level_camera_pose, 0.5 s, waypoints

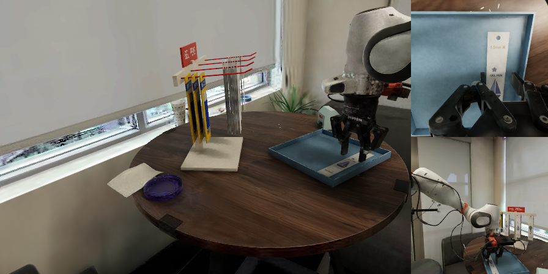R 357 359 639, 0 100 0, 49 0 -87, 47. Camera 386, -4 39 92, 100 9 0
R589590410500600500549500413047

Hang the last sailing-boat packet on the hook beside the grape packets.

R589592410500600500549500413047
